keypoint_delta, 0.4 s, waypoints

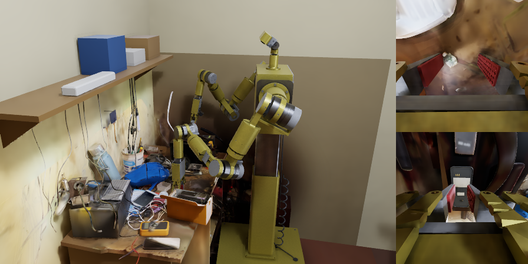R -33 734 2099, -17 98 4, -21 0 -98, 23. L -95 918 1561, 0 100 -1, 28 1 96, 62. Camera 928, 0 34 94, 100 0 0

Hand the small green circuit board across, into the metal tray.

R500500500499500496501500505 L498485497495500498507500504
